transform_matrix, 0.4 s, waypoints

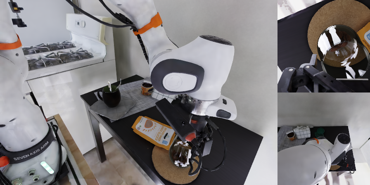R 391 -301 108, 0 0 -100, 35 94 0, 89. Camera 71 -422 511, 55 64 -54, 76 -65 1
matrix: -0.935 0.354 0.004 0.391 0.354 0.935 0.000 -0.301 -0.004 0.002 -1.000 0.108; gripper: 0.089

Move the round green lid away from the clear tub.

matrix: -0.938 0.347 0.004 0.397 0.347 0.938 0.008 -0.294 -0.001 0.009 -1.000 0.148
